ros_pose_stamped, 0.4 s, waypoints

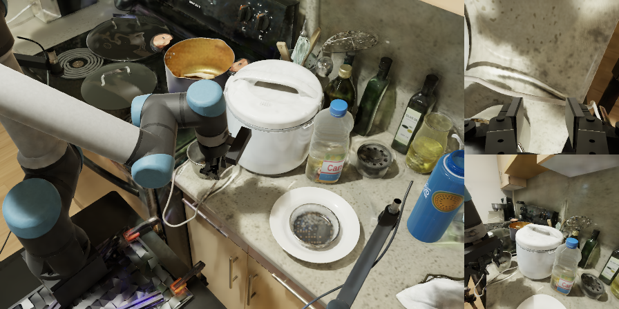R 402 -171 82, 17 6 -98, -94 -30 -18, 32. Camera -101 -677 925, 49 45 -74, 68 -74 0
pose: {position: {x: 0.4021, y: -0.1706, z: 0.0819}, orientation: {x: -0.805, y: 0.587, z: -0.049, w: 0.073}}
gripper: {position: 0.0323}

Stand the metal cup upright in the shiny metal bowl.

pose: {position: {x: 0.3944, y: -0.0863, z: 0.1004}, orientation: {x: -0.817, y: 0.572, z: -0.043, w: 0.062}}
gripper: {position: 0.0331}
